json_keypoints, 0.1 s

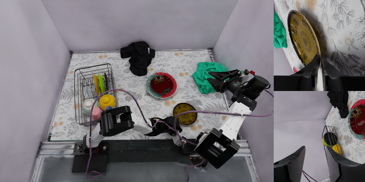R 284 -335 308, 88 45 -17, -13 -13 -98, 42. L 155 -205 18, 25 -77 -59, -39 47 -79, 5. Camera -181 17 960, 51 2 -86, 0 -100 -3
{"right": {"points": [179.2, -388.9, 328.3, 288.3, -330.9, 338.2, 280.4, -338.8, 277.2]}, "left": {"points": [124.7, -112.5, 88.2, 149.6, -199.1, 7.9, 159.5, -211.0, 27.7]}}

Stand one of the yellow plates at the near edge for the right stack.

{"right": {"points": [179.2, -388.9, 328.3, 288.3, -330.8, 338.4, 280.4, -338.8, 277.1]}, "left": {"points": [128.0, -115.0, 95.3, 154.7, -204.6, 19.4, 162.4, -213.7, 35.5]}}
